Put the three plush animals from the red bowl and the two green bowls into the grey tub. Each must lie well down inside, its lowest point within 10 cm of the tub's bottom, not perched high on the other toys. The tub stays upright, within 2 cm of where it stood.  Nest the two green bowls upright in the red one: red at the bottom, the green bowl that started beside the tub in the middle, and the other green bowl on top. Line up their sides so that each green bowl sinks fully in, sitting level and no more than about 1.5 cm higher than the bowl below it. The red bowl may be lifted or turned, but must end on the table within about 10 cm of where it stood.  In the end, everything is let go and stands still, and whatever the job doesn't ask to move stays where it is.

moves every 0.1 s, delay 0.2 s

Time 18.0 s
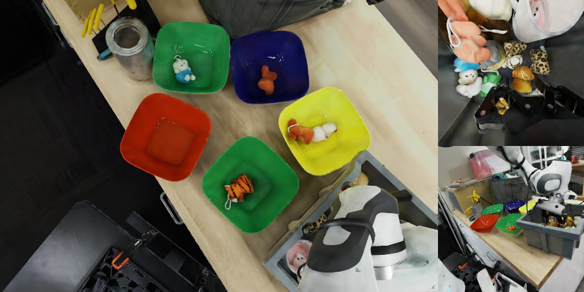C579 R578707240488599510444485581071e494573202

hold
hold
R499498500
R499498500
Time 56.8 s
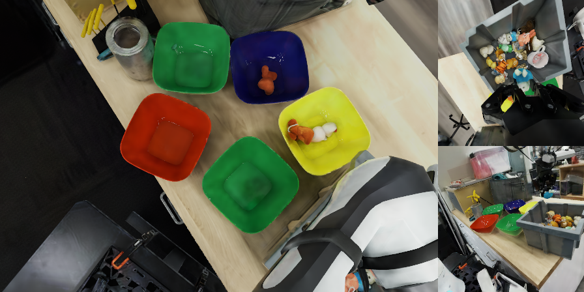C579 R573658241498600496405497468038e472554193

R508548495505501499490
R504549498504501499490
R502547500504501499490
R500546501504501498490
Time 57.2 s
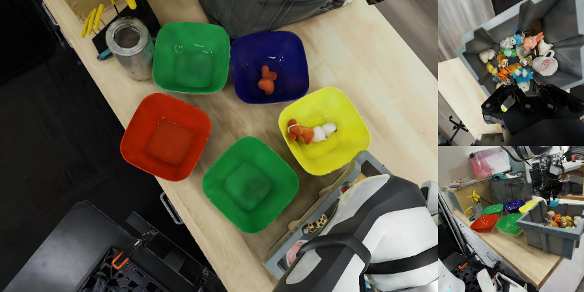C579 R577670237498600496405497468038e478557194

R500542501504501498490
R499537500504501498490
R499531500504501498490
R500521500504501498490
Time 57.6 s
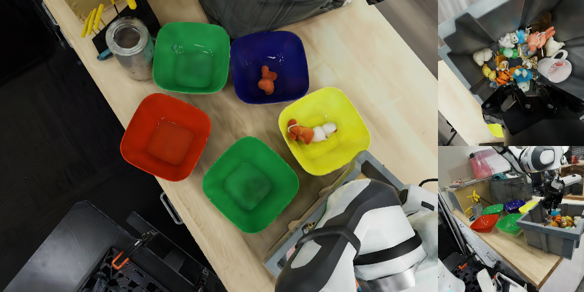C579 R578684237498600496406497467038e483561196

R500517500504501498490
R500514500504501498490
R499512500504502498490
R499512499504502499490
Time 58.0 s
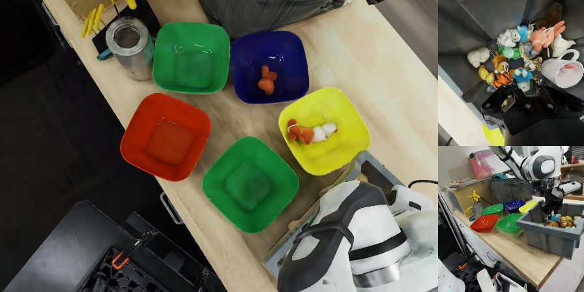C579 R578691237498600496406497467038e486564198

R499512499504502499490
R499511499504502498490
R500511500504501498490
R499510500504501498490
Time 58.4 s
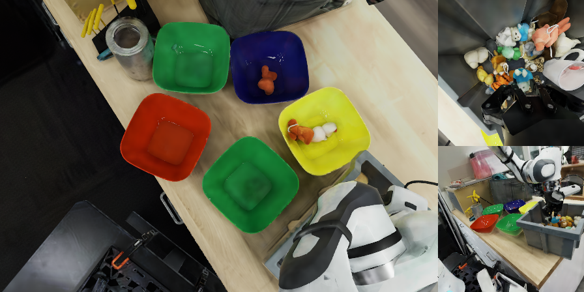C579 R578694237498600496406497467038e487565198

R499507499504501498520
R499504499504502498520
R499501499504502498520
R499500499504502499512
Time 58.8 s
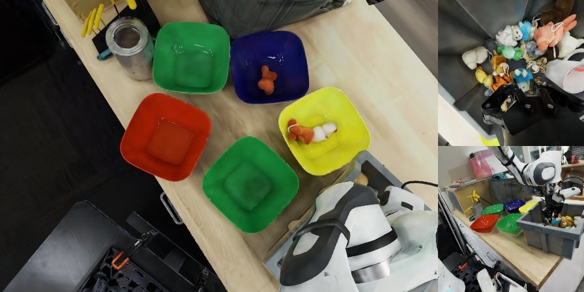C579 R578697237498600496406497467042e488566199

R498500499504502499500
R498500499504502499500
R498500498503501498500
R498499498
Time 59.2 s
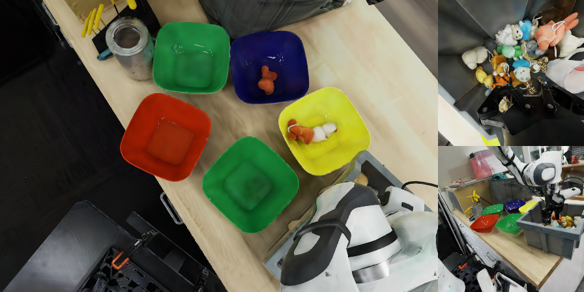C579 R578698238499600498405498467058e488566199

R497498498
R497496499
R498495499
R498496500
